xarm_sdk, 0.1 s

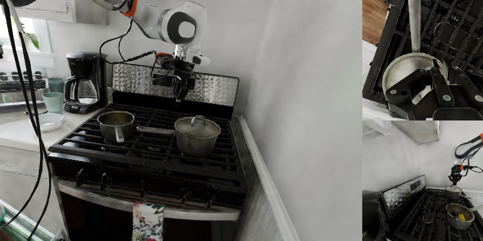R 558 -309 222, -3 10 -99, 75 66 5, 16. Camera -107 -603 480, 85 34 -41, 41 -91 10
arm.set_servo_cartesian([558.2, -308.7, 221.8, 177.4, -5.7, 131.6])
arm.set_gripper_position(154)

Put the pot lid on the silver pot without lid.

arm.set_servo_cartesian([571.1, -343.6, 227.5, 177.9, -3.7, 136.6])
arm.set_gripper_position(151)
